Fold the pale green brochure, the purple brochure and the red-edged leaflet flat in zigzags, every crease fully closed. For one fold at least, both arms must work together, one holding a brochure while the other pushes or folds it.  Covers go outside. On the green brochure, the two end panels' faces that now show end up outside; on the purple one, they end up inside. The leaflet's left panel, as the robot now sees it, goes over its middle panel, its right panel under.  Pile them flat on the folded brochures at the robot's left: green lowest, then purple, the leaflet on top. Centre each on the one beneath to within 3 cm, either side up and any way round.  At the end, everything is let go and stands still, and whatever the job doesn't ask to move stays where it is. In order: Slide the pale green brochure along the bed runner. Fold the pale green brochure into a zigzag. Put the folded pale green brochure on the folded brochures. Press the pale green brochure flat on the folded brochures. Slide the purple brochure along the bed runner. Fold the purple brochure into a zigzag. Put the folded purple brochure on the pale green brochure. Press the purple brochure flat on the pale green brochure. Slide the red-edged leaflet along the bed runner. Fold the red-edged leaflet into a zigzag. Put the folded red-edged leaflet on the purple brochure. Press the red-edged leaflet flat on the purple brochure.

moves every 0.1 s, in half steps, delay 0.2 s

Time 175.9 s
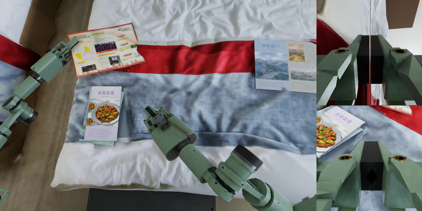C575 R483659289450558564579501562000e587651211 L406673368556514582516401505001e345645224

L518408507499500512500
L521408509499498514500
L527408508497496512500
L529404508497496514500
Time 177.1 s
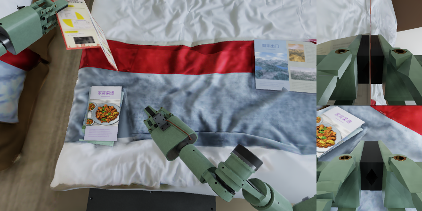C575 R483659289450558564579501562000e587651211 L422617360543536583543411517001e317588255

L505484492
hold
hold
hold
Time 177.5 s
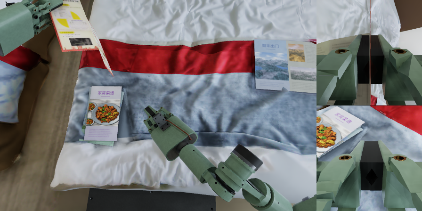C575 R483659289450558564579501562000e586651211 L424609354540539583546413519001e318584257

R474474528510508499540
R448448556518514501540
R460462535512508501535
R490490507504502500516
hold
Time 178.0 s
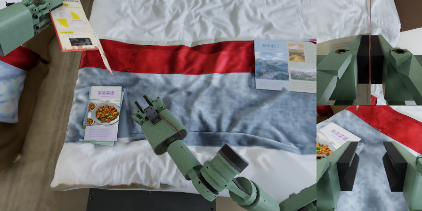C575 R477653295453553571582497557032e578650213 L424609354540539583546413519001e318584257

hold
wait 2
R494504506500502502500e498498502
R482512525502508502500e483494511
R465520544506514500500e463486521
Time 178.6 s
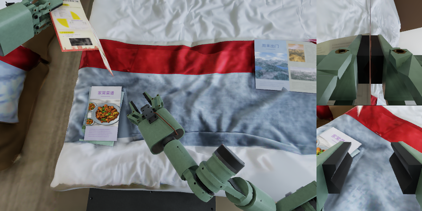C575 R476652296454552572583497556041e576650214 L424609354540539583546413519001e318584257

R448518560512518501500e448480528
R438508564520518501500e440474532
R436498560526514498500e438472532
R439488552526510498500e444472526
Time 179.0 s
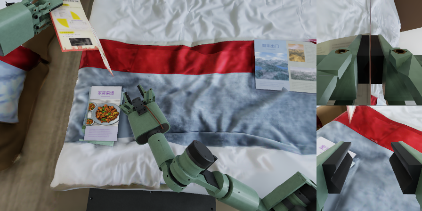C575 R468657306462547580589495545041e569647218 L424609354540539583546413519001e318584257

R452484537522506499500e455478519
R467486520516502499500e473484512
R486492507506500500500e492494505
R496496502
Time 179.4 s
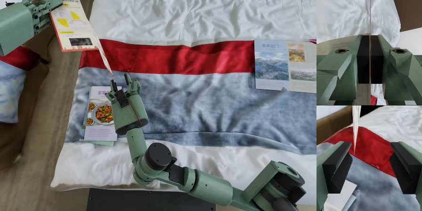C575 R458655316469533589592488537041e558642223 L424609354540539583546413519001e318584257

hold
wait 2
R491504513500500502500e494496502
R470514536497500510500e479486509
R455520551493500516500e467478514
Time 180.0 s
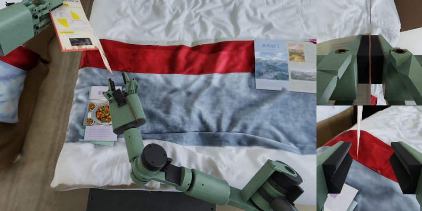C575 R456655317468532589592487537041e557641224 L424609354540539583546413519001e318584257

R463514541495498512500e471480512
R481504517e486492505
R496500502
hold
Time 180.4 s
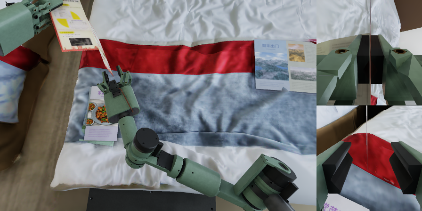C575 R450658325465532588593496538041e552638226 L424609354540539583546413519001e318584257

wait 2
R500500500500500500495
R500500500500500500495
R500500500500500500495
R500500500500500500495
